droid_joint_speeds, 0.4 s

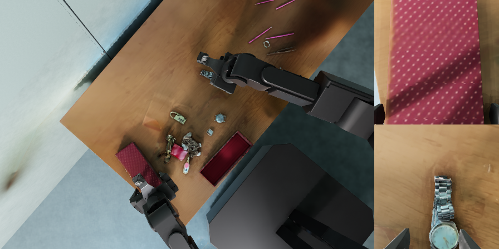R joints -38 18 32 -70 -33 -3 75, 565 -179 53, 33 12 -94, 32 -95 -1, 41. L joints 20 -19 -22 84 24 5 -63, 507 204 19, 53 -13 -84, -23 -97 0, 86. Camera 482 59 981, 6 -7 -100, -76 -65 0

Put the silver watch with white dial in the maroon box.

[0.00, 0.00, 0.00, 0.00, 0.00, 0.00, 0.00, 0.60, 0.13, 0.04, -0.01, -0.13, 0.01, -0.03, -0.11, 0.13]
